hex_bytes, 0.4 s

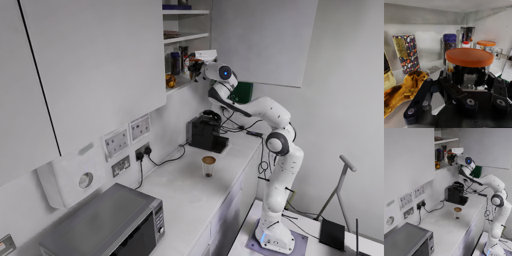R 15 300 1480, -43 10 90, 90 0 43, 72. Camera 1071, 0 43 90, 100 0 0

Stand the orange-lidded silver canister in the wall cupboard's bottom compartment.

7FC74EA0781780D802A21
